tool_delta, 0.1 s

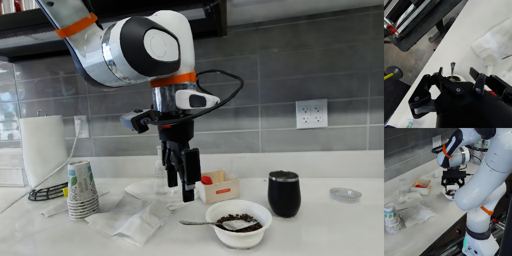R -37 174 409, -2 100 -1, -43 0 90, 79. Camera 322, -1 10 99, 100 7 0

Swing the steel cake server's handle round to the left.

R508497453500497501505
